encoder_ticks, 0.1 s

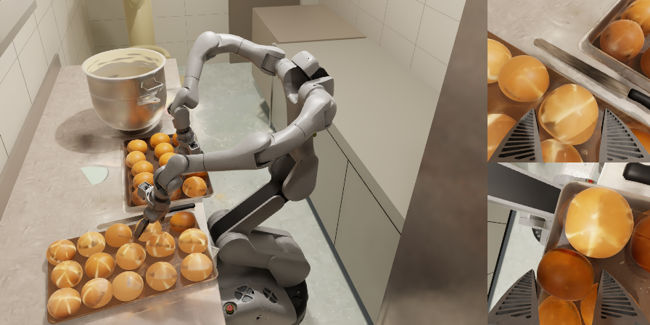R joints 30 -32 -137 -105 47 -36 52, 173 -172 43, -16 -4 -99, 96 21 -16, 115. L joints 5 31 91 -55 -45 42 -46, 437 136 45, 23 -36 -90, -84 -54 0, 118. Base. Camera 511 1461 1227, -27 -78 -56, -94 33 0
2385,1681,486,856,2579,1638,2639,115,2101,2402,3081,1421,1539,2530,1523,118,0,0,2048

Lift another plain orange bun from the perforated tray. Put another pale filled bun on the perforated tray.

2385,1680,486,854,2579,1638,2639,99,2101,2400,3082,1425,1540,2528,1523,101,0,0,2048
